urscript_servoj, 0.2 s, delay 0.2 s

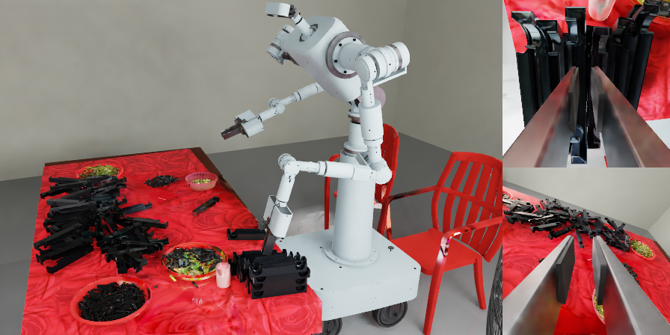R joints 84 -71 -79 -120 11 1 -7, 283 -418 336, 94 0 -35, 10 -95 29, 18. L joints -119 -97 104 -115 12 85 -3, 378 354 140, 26 -3 -96, -13 -99 0, 12. Camera 927 1671 964, -33 -88 -34, -94 35 0
servoj([1.4748, -1.2365, -1.3728, -2.0966, 0.1983, 0.0199, -0.1251]) # right
rq_move(203) # right
servoj([-2.0735, -1.6983, 1.8135, -2.0084, 0.2020, 1.4804, -0.0444]) # left
rq_move(220) # left

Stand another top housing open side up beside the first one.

rq_move(207) # right
servoj([-2.0631, -1.6600, 1.8319, -1.9632, 0.1806, 1.4210, -0.0849]) # left
rq_move(222) # left
